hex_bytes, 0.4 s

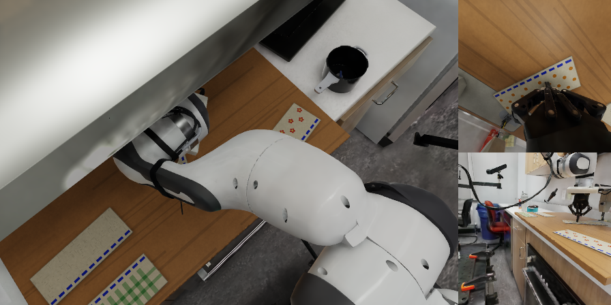R -159 846 352, -2 100 0, -14 -1 -99, 0. Camera 907, 0 93 38, 100 0 0

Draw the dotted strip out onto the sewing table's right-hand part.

9AE64881B812810BD6FFF
